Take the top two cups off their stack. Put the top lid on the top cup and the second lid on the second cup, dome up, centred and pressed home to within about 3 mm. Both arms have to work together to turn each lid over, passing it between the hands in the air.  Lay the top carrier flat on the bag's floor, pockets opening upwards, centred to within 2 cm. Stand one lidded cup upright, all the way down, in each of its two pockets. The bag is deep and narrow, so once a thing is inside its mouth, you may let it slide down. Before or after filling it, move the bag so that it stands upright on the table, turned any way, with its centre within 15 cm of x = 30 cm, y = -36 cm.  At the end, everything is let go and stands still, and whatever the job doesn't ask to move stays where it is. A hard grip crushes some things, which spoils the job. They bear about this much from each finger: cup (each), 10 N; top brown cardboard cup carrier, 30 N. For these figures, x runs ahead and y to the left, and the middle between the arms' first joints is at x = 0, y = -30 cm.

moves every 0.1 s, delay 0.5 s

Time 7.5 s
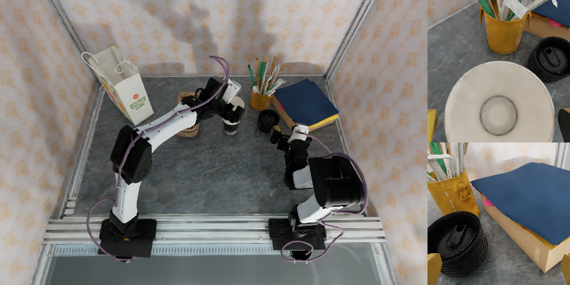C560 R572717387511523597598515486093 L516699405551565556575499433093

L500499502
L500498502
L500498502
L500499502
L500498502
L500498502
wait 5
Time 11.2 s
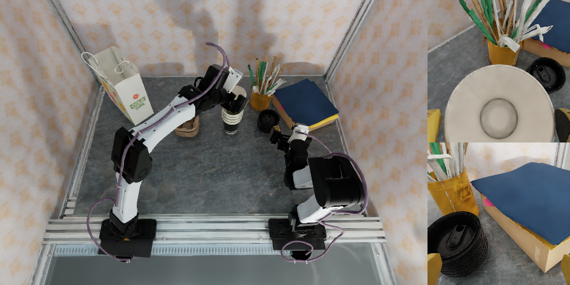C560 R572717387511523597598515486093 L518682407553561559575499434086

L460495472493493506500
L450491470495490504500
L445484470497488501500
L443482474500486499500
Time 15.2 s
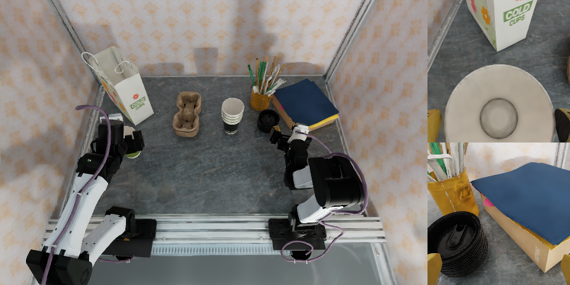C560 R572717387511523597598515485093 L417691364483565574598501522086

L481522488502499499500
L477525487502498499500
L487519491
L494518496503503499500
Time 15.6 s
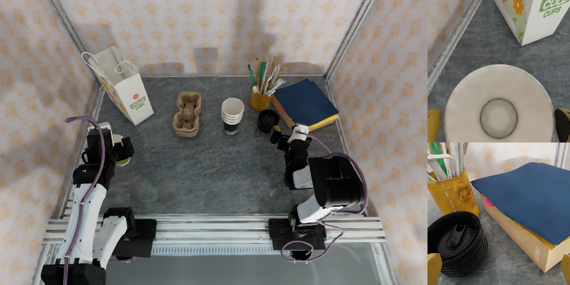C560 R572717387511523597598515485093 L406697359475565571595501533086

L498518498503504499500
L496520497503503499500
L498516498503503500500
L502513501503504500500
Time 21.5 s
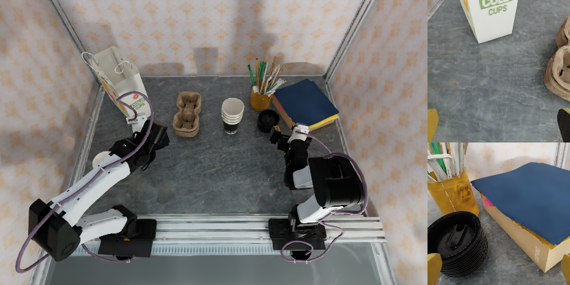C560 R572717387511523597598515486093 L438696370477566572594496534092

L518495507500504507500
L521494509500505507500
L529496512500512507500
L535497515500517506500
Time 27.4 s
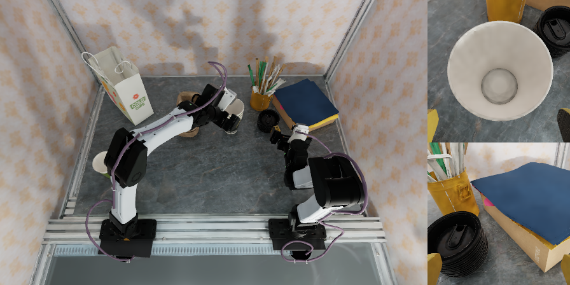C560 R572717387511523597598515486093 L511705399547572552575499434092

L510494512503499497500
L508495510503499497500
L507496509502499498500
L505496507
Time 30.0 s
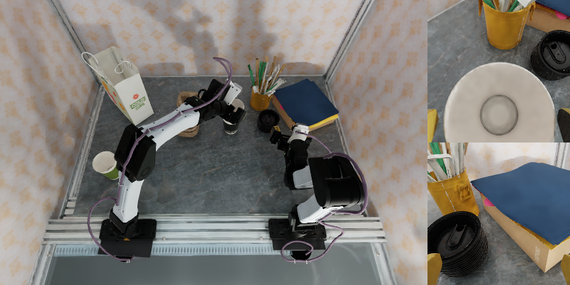C560 R572717387511523597598515485093 L517703406549567555575499434092

L500499500500500500495
L500499500500500500495
hold
hold
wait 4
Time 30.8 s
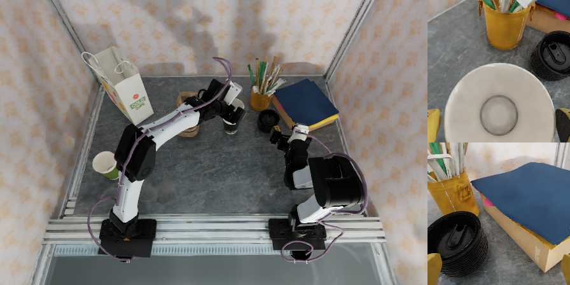C560 R572717387511523597598515485093 L517703406549567555575499434087

hold
L498498498
L497497497499500502500
L496489496498500502500
L495481494497500503500
L494472494496500503500
L493468493496500504500
L492467491495500504500
L491471490494500506500
L489473488493500506500
L487472486494500505500
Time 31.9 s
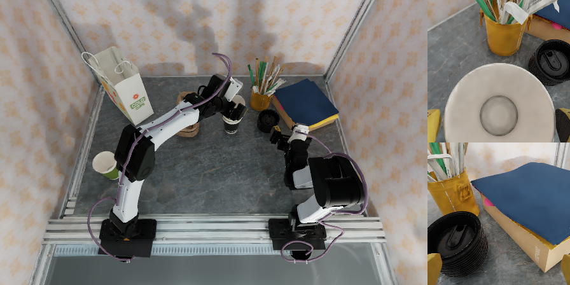C560 R572717387511523597598515486093 L518696407550566556575499434087

L477476480494499505500
L469479476494498505500
L458492473493495506500
L449490471495492504500
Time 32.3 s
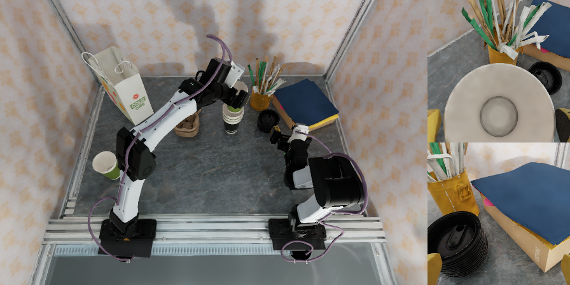C560 R572717387511523597598515486093 L519678408552562558575499434087

L444484469498491502500
L443482472501489500500
L446486477503489499500
L449492481503489499500
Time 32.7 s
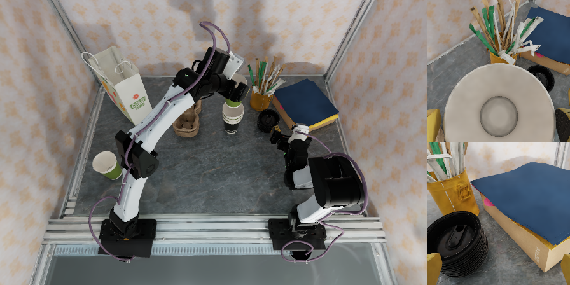C560 R572717387511523597598515486093 L516670406551564557575499434087

L461493488504491499500
L463495488504491499500
L462499486505491498500
L455503482504490499500
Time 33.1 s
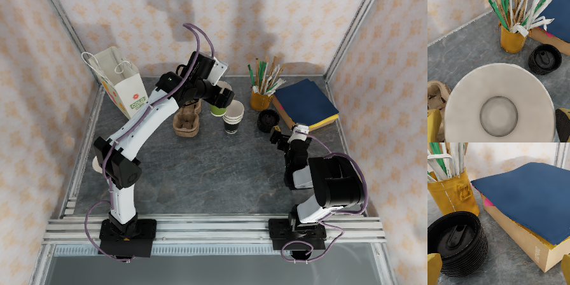C560 R572717387511523597598515486093 L501669397544569557580498440087

L464497486505491498500
L466498488506492498500
L467505487505492498500
L460515484504492499500
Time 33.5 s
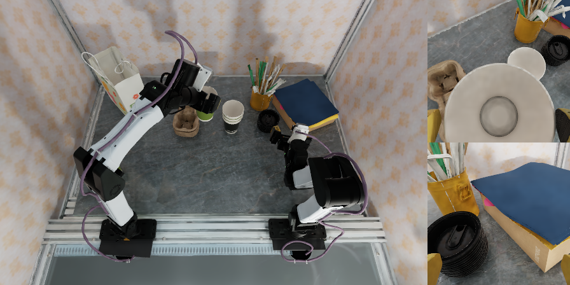C560 R572717387511523597598515486093 L489671393539570560585499447087

L467509487504493499500
L468508487505493499500
L468509487506493499500
L462517483505492499500
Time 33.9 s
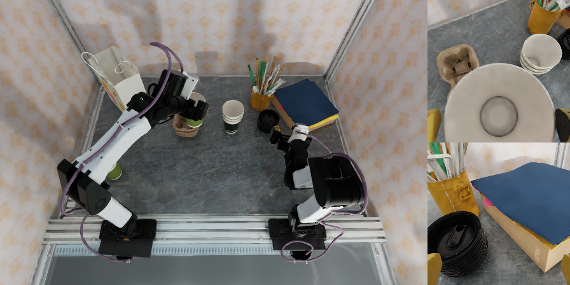C560 R572717387511523597598515486093 L479674388534569563589499454087

L468512487504493499500
L469510488505493499500
L469512487505493499500
L463520483504492500500
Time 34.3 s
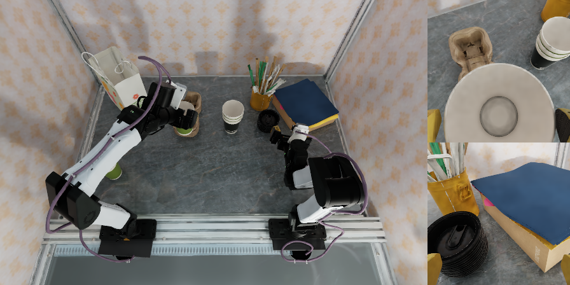C560 R572717387511523597598515485093 L469681384530570565591499459087

L470515486504494500500
L471514487504494500500
L470516486504494500500
L464522482504494500500
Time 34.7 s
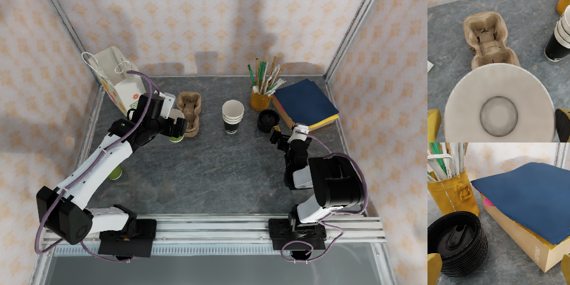C560 R572717387511523597598515485093 L460687380526569567594498465087

L472517484503496500500
L475517485503498500500
L476519485504499501500
L473525482503499501500
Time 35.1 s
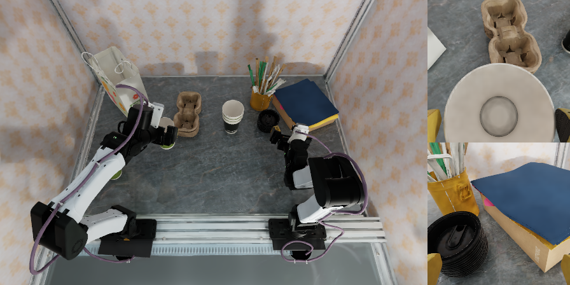C560 R572717387511523597598515485093 L450693375521569569596498473087

L482519485
L489517489503502500500
L494517492503503500500
L494519491503503500500
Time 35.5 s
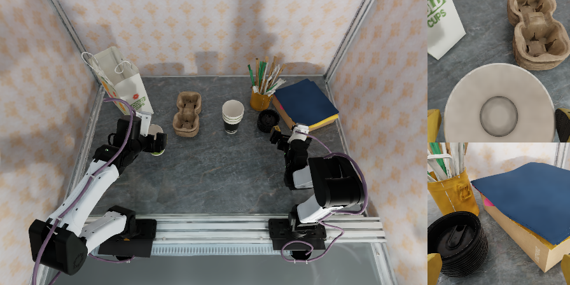C560 R572717387511523597598515485093 L439699371514568572598498483087

L496515492503503500500
L500512494503504500500
L503511496503505501500
L503512497503505501500
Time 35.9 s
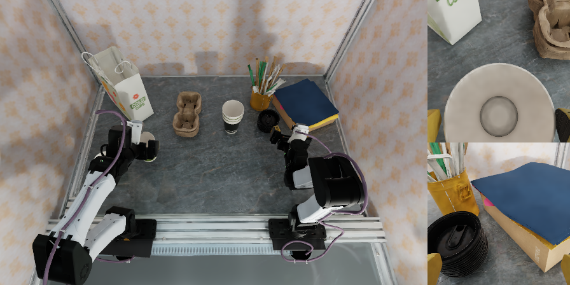C560 R572717387511523597598515485093 L431705368510568572599499488087

L503512496503504501500
L503511496502504500500
L503511497502504500500
L503512497502504500500
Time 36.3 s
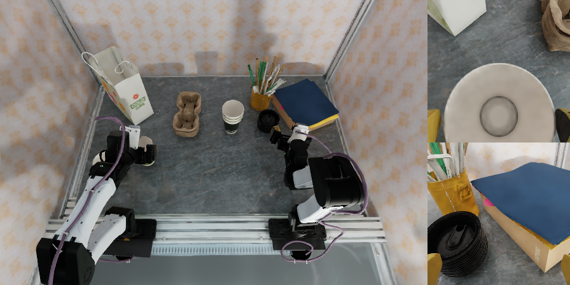C560 R572717387511523597598515485093 L429710366509569572599499489087

L503511496502504501500
L503510496501504501500
L503507496501504501500
L503507496501504501500
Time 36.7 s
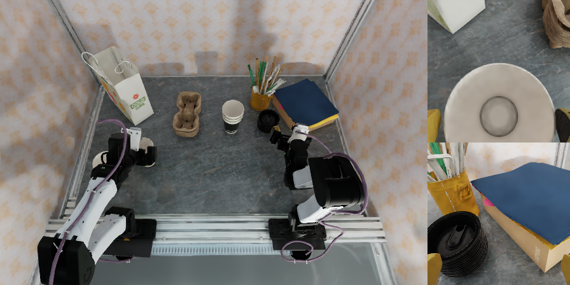C560 R572717387511523597598515485093 L429713366509568573599499489087

L502508495501504501500
L502508495501504501500
L502505495500503501500
L502500498
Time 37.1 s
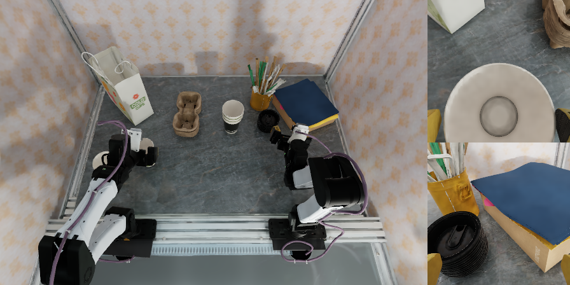C560 R572717387511523597598515485093 L429714367509567573599499489087

L501500498
hold
hold
hold
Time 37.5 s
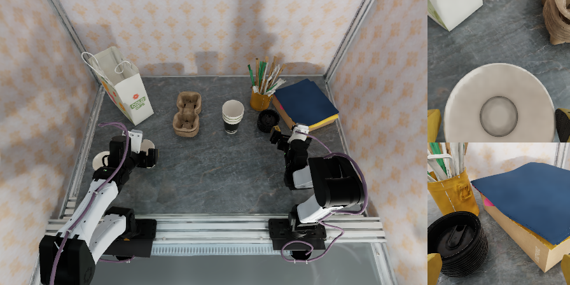C560 R572717387511523597598515485093 L429716366510567573599499487087

hold
hold
L500501500500500500506
L500501500500500500506
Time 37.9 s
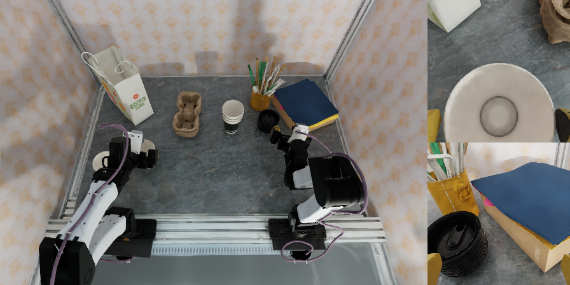C560 R572717387511523597598515485093 L429716366511567574599500485087

hold
hold
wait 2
L500499500
hold
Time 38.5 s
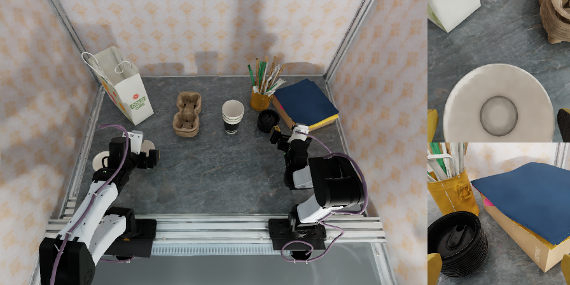C560 R572717387511523597598515485093 L430716365511567573599500485092

L500491498
L500484496
L499471495499498499500
L497461494498497499500
L495453501496491499500
L491454504493486499500
L487459510489479498500
L482465514486474498500
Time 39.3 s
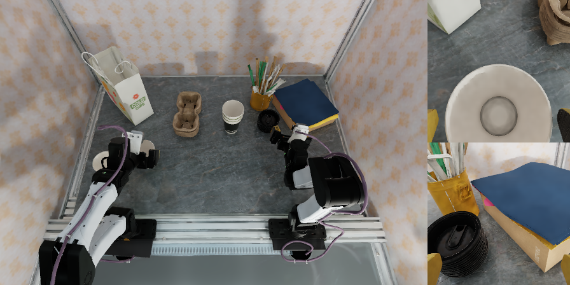C560 R572717387511523597598515485093 L429714365511566574599500485092

L479469515484470499500
L477467514485468499500
L476463512486467499500
L475462511487467500500
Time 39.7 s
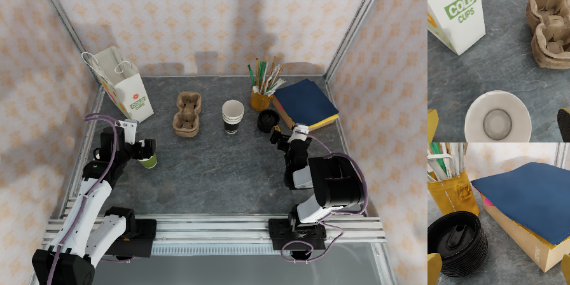C560 R572717387511523597598515485093 L430696368510563577599498490092

L474467511486467500500
L474471510485468501500
L471482512486471502500
L468491513487474503500
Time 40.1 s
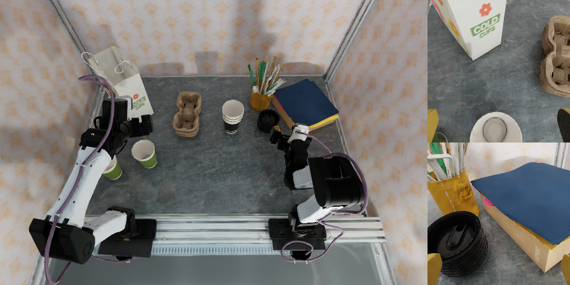C560 R572717387511523597598515485093 L427683378496571571599494512092

L465499510487477504500
L465503512489480505500
L469504511491484505500
L472506509492486506500
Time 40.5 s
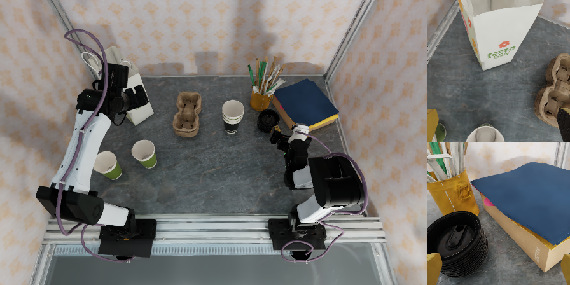C560 R572717387511523597598515485093 L424667388482575564592490538092

L475506507493488505500
L477506505493489505500
L480506501493491505500
L481506500493491505500
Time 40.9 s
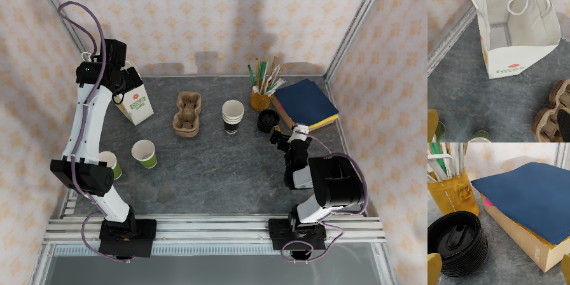C560 R572717387511523597598515485093 L417663398473578556584491553092

L482507498493492505500
L482508499493492505500
L482509498493491505500
L483509499493491505500
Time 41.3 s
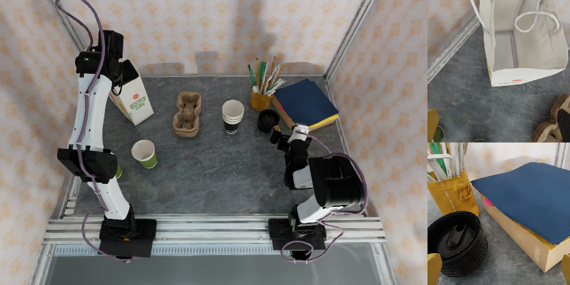C560 R572717387511523597598515485093 L413663403469578554581492558092

L484509498493492505500
L484510495493493505500
L485510492492493504500
L486510491493493504500
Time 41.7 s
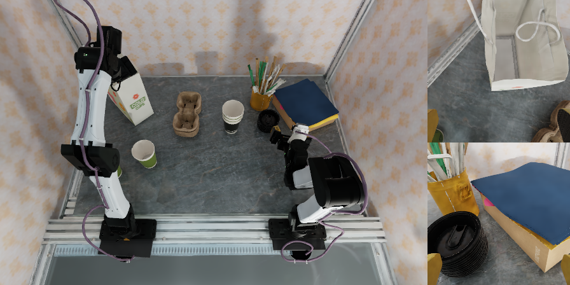C560 R572717387511523597598515485093 L411662406467578553579493560092

L487510492493494504500
L488511491493494504500
L488511491493494504500
L489510493494494504500
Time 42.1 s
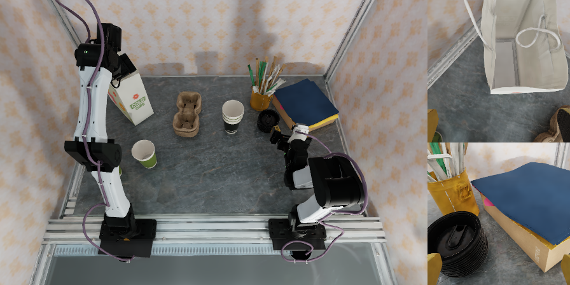C560 R572717387511523597598515485093 L410662408466578552578493562092

L492508495495496503500
L496503496497498502500
L498498497
L500496498
